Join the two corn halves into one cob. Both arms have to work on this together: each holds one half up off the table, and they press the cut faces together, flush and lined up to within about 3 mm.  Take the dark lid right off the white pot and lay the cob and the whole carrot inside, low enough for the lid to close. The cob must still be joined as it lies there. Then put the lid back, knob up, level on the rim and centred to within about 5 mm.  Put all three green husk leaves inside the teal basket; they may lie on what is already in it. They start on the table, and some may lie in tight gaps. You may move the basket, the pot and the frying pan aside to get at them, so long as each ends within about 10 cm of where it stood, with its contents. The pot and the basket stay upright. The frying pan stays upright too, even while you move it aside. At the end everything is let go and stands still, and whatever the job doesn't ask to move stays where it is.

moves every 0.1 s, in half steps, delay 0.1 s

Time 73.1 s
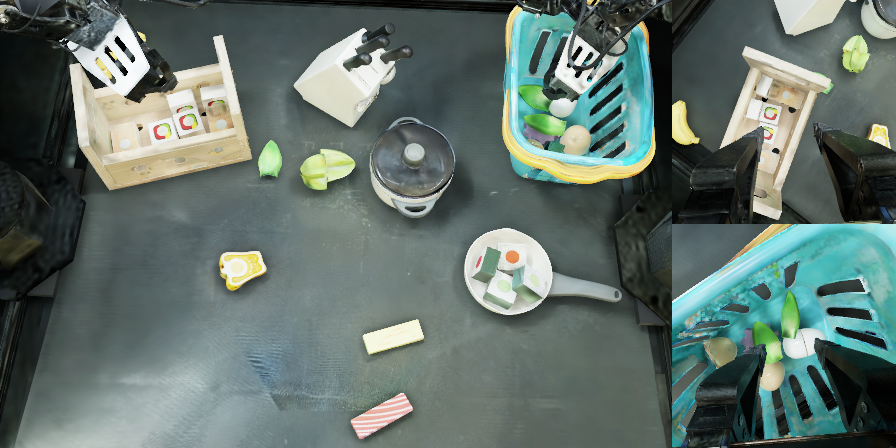C569 R582685378483597520558493582044 L453660360540587530563498423045

R437410480504516501507
R391454459504520501500
R362482449507524502500
R351500447506524500500
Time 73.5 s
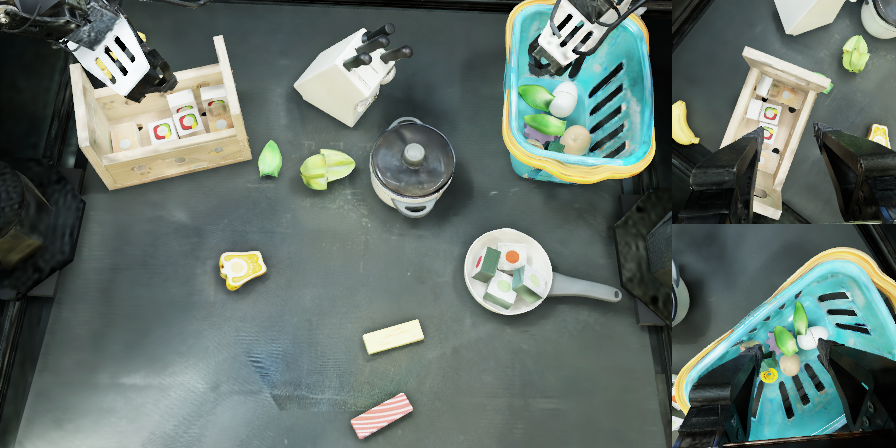C569 R570671374486596524569493572050 L453660360540587530563498423045

R347500448509524501500
R350502449509526501500
R350500449509528501500
R349500447509528501500
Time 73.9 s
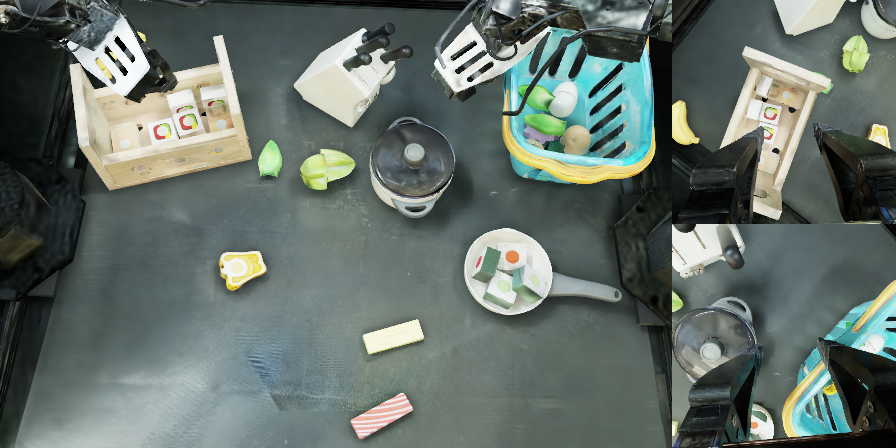C569 R544672365490595530581490557050 L453660360540587530563498423045

R348500445509528501500
R348500445509528503500
R350502445509530503500
R355516447510530505500
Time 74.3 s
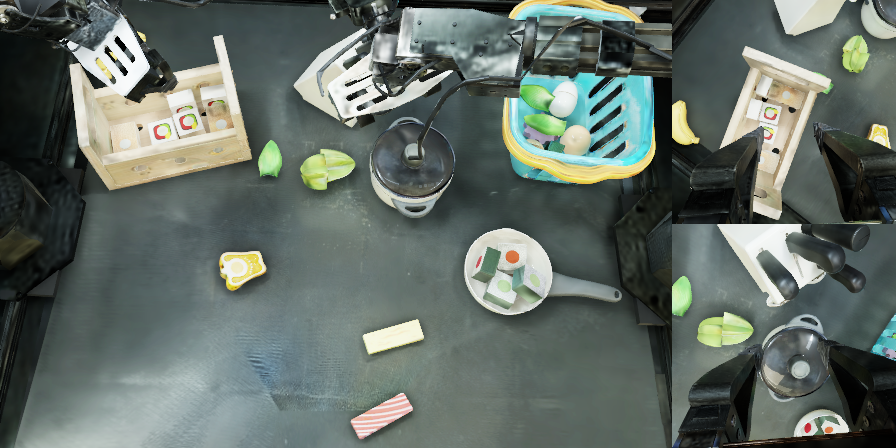C569 R517674357496594535591489539050 L453660360540587530563498423045

R362534447510532505500
R376562453513532507500
R390582457513532508500
R414576466511526507500
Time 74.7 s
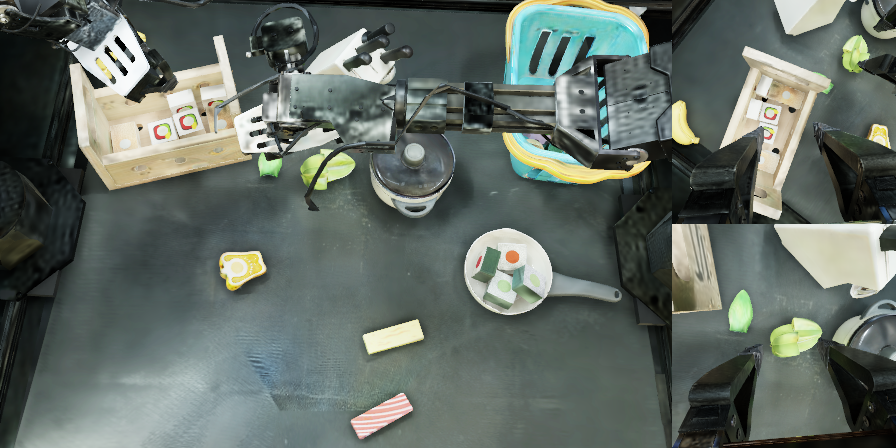C569 R494685349503592540598489519050 L453660360540587530563498423045

R433558473509520508500
R461520483508512506500
R482494491506504505500
R489478493504500505500
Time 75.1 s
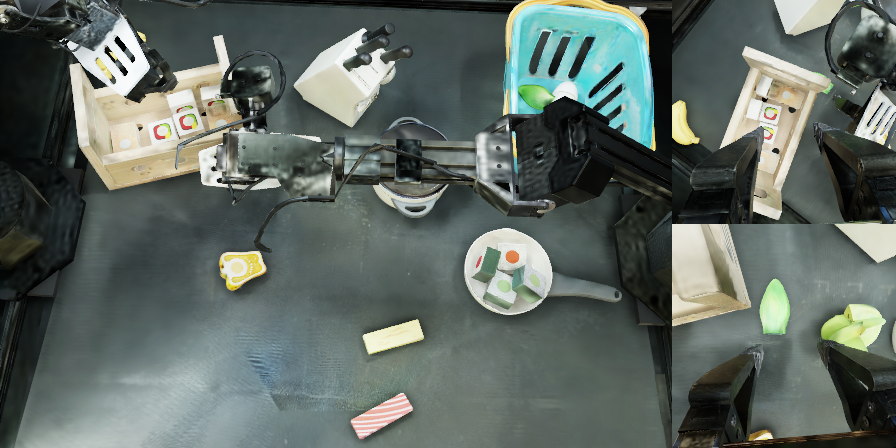C569 R484698345507590543599489507050 L453660360540587530563498423045

R492474494504500505500
R494476494504500505500
R496476493504500505500
R496478493
